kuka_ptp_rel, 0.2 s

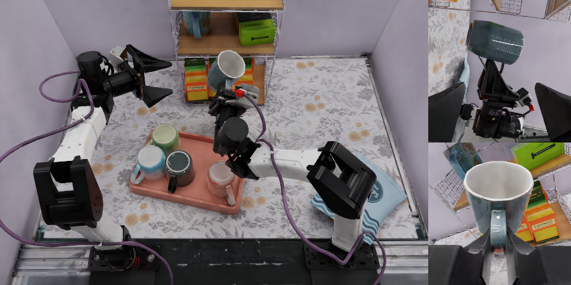R joints 55 107 65 60 60 9, 394 14 275, 98 -9 16, -1 -91 -42, 13. L joints 4 91 71 0 60 -77, 406 168 307, 54 -83 -17, 15 -11 98, 90. Camera -185 26 975, 50 2 -86, 0 -100 -3

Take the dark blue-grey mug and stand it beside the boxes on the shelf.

R: PTP_REL {A1 -0.12, A2 1.78, A3 1.43, A4 3.28, A5 -1.46, A6 -9.91}
R: GRIP(0.0)
